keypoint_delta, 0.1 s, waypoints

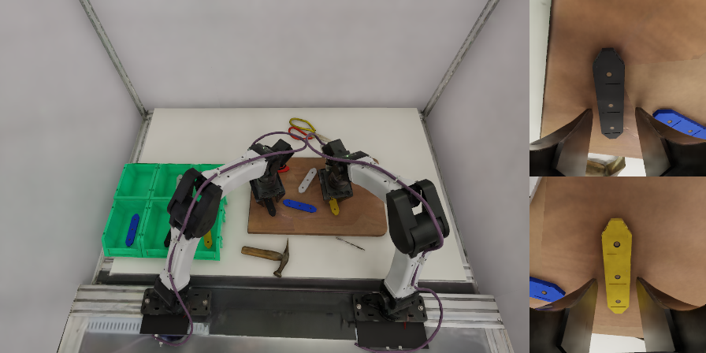R 197 935 480, -4 96 26, 99 1 14, 43. L -15 935 479, -4 98 17, 95 -2 31, 45. Camera 975, -3 85 52, 100 3 0

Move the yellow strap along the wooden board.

R502508496496500498505500498 L498507500503501500495500497
